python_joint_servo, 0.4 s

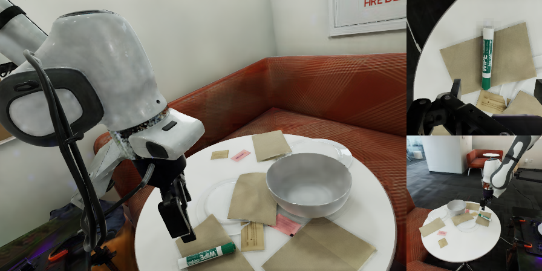R joints -18 10 1 -151 0 162 5, 414 -120 119, 0 0 -100, 38 92 0, 84. Camera 372 -430 423, 33 83 -45, 83 -48 -29
arm.servo_j([-0.309, 0.170, 0.024, -2.630, 0.004, 2.825, 0.083])
arm.gripper.move(0.084)

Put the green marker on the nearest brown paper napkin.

arm.servo_j([-0.326, 0.181, 0.035, -2.617, 0.002, 2.818, 0.079])
